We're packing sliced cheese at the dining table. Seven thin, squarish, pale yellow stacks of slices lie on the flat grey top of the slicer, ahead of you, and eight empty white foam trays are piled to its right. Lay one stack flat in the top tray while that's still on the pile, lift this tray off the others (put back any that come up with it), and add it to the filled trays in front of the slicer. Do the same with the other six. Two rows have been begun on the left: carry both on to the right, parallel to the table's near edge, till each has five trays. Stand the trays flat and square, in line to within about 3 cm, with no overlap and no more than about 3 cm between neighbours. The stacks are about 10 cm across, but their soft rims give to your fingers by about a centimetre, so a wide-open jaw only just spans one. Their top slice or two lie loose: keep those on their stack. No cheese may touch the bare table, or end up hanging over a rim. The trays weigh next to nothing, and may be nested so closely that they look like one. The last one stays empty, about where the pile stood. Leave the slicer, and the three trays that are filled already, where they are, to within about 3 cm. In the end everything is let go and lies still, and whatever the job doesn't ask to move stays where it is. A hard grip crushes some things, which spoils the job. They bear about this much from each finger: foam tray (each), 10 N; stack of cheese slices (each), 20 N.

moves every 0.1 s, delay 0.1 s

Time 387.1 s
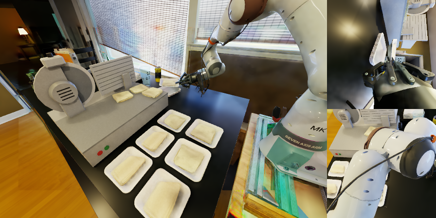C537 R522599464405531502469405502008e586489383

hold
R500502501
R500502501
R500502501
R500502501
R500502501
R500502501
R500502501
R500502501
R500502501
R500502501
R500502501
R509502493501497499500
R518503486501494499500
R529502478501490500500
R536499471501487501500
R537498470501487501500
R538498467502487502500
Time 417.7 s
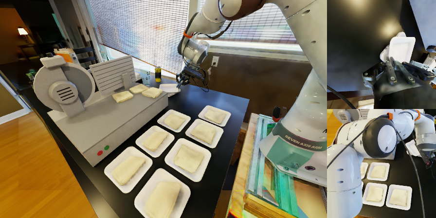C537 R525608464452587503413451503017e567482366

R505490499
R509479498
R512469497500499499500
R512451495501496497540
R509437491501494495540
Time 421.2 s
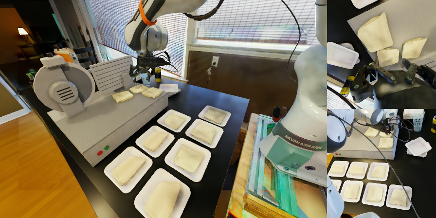C537 R461578419475596510416484448088e554474332

R470504483504496493500
R466503480505495493500
R473502485504497494500
R473502484504497494500
R475503485504497493500
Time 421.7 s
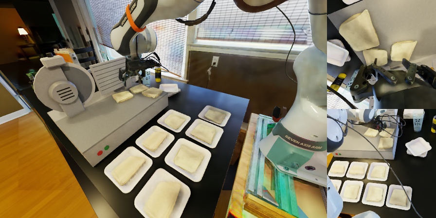C537 R450578412478597512419489442088e549479329

R475502486504497493500
R476502487504497494500
R481502490504498495500
R485502492504499495500
R488502494503500495500
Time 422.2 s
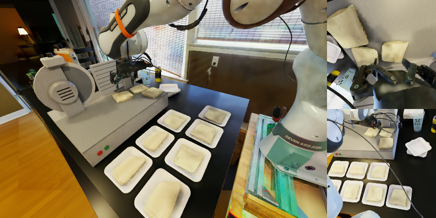C537 R442578407480597513422493438088e546484328

R491501495503500495500
R492501496503500495500
R493501496503500496500
R493501496503500496500
R493501495503500496500
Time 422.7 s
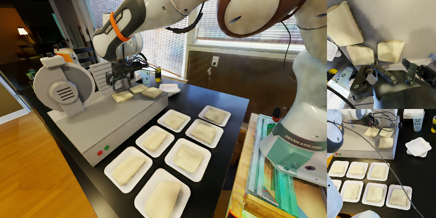C537 R437579405482597514423495436088e544487327

R496501496502500496500
R498501497502501496500
R500501499502501496500
R502500500502502497500
R502500500502502497500
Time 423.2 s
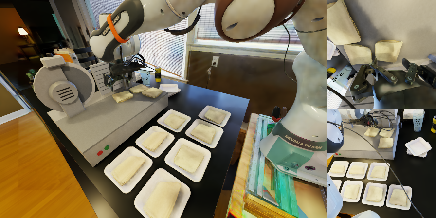C537 R436579403483597515424496435088e543489327

R503500501502502497500
R502500500502501497500
hold
hold
hold
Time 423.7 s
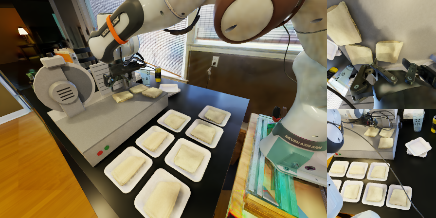C537 R436579403485598516423499436088e543489327

hold
hold
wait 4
R501508499
R501515498500499501500
R501516498
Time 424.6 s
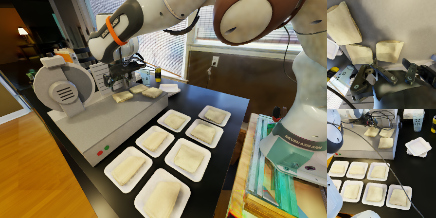C537 R437580404486598517423500437088e542490327

R501518498
R500517498500499503500
R499516498500498503500
R499514497500498504500
R498511497500498504500
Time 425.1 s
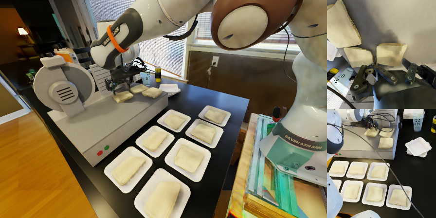C537 R437585404488598518423502436088e541492326

R498511497500498504500
R498511497499498504500
R499512497499498504500
R499510497499498504500
R498507497499498504500
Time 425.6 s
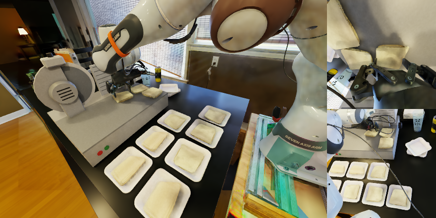C537 R438588404487597519423502436088e541493326

R498505497499498504500
R498503497499498504500
R498503497499498504500
R498503497499498504500
R499502497498499503500
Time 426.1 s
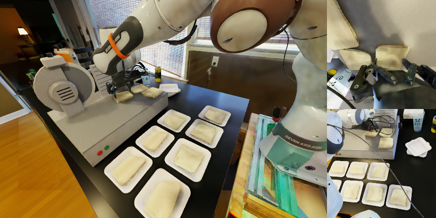C537 R437589404486597519423502436088e541493326

R501501497
R501498498
R501497498
R501496498
R501496498
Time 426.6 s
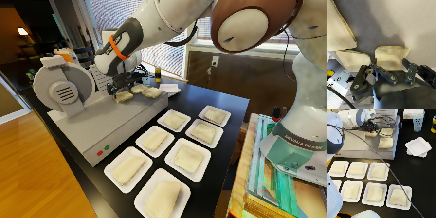C537 R437590403484597518424499435088e541493326

R501498499
hold
hold
hold
hold
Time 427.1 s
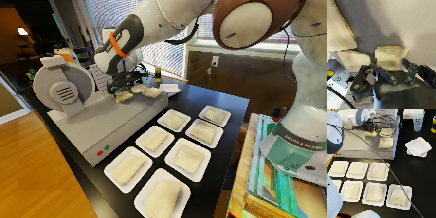C537 R437589403484597517424498435088e541492326

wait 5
R499502501
R498503501
R498504501
R498505501
R498506502
R498507502
R498508503
R498508503
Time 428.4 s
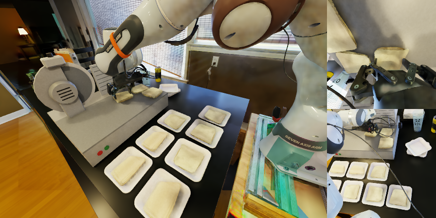C537 R437590402484597516424498435088e541492326

R498508504
R498507504
R498506504
R497505504
R497505504
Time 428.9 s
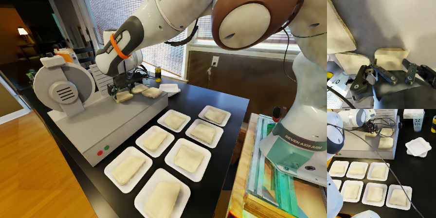C537 R438591402484597516424498435088e541492326

R497504504
R497503503
R497501502
R497499502
R497498501
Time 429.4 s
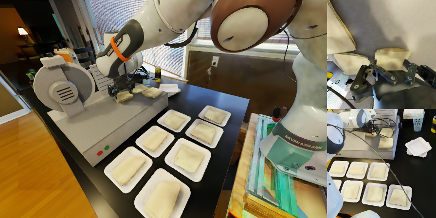C537 R437593403484597517424499435088e541493326

R498499501
hold
hold
hold
hold
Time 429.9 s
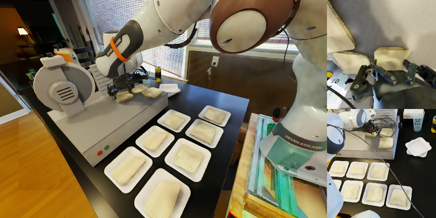C537 R437593403483597517424499435088e541493326

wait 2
R501499499500500499494
R501499499500500499494
hold
R502501498
R501498498
R501495498
R501485498
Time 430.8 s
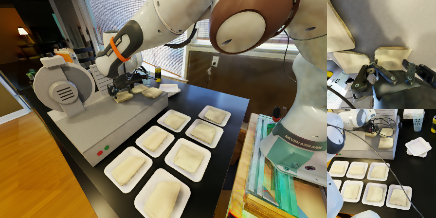C537 R437592403484597517424499435083e541493326

R501475499
R502457499
R503443499
R504441497
R506444497
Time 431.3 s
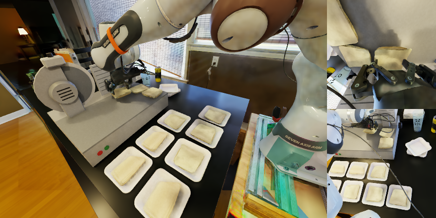C537 R435581404483597518424499434083e542491326

R507462497
R508479498
R508491499
R508496499
R507497499
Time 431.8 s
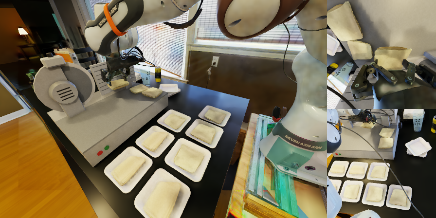C537 R435572403483597517425498434083e544487326

R507497499
R506497499
R505497498
R504497497
R504497497
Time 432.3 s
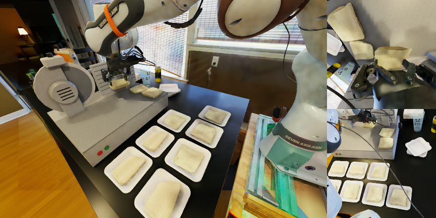C537 R436572404485597518424500435083e544487326

R502498497
R501500497
hold
hold
hold
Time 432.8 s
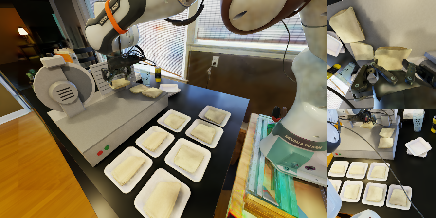C537 R437571403485597517424499435083e545485326

R499500502
R499500502
R499500502
R499500502
R499500502
R499500502
R499500502
R499500502
R499500502
R499500502
R507505512500502500500e499502502
R531517539499509498500e497506506
R566531575498519496500e495511511
R602541607497530496500e493517517
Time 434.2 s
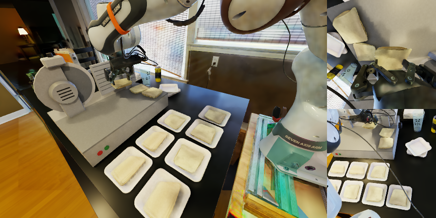C537 R444573410488598518419501441083e545486327

R583534586498524497500e493516514
R599528591499527498500e492519515
R608516589500530501500e492520512
R580508563501522501500e493516506
R587500564502522502500e493517507
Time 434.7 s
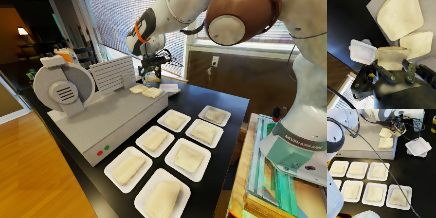C537 R486583449498598520403502477083e544489333

R577493553503521503500e493516506
R563491542503517503500e493515503
R537494525502510502500e494512501
R511498509501503501500
R494501499
